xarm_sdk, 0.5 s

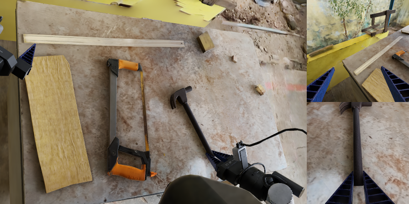R 378 -406 11, 56 47 -68, 65 -76 0, 21. L 438 313 204, 92 -27 -27, -28 -96 -1, 103. Camera 66 238 861, 42 -38 -83, 15 -87 47
right.set_servo_cartesian([378.5, -406.4, 10.5, 179.8, -46.9, 40.4])
right.set_gripper_position(173)
left.set_servo_cartesian([438.1, 312.6, 204.5, -178.0, -74.5, -18.4])
left.set_gripper_position(850)

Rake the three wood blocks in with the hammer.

right.set_servo_cartesian([412.5, -430.7, 16.7, 180.0, -48.9, 29.6])
right.set_gripper_position(0)
